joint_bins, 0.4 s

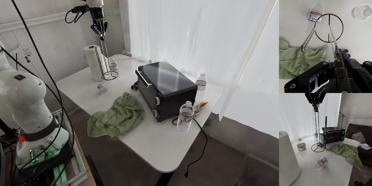R joints 33 -2 -2 -112 -1 109 99, 463 284 389, -2 0 -100, 92 40 -2, 6. Camera 154 -572 635, 42 66 -62, 81 -58 -7

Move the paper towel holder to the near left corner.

137 116 140 112 128 132 151 1
